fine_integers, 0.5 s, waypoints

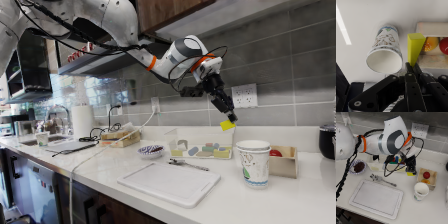R 593 -326 195, -7 -43 -90, 100 -6 -5, 5. Camera 11 -502 268, 79 61 -5, 61 -79 -11
59279,-32557,19546,20448,19414,-5219,458

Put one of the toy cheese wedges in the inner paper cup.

55158,-39116,19179,19320,19009,-5557,0
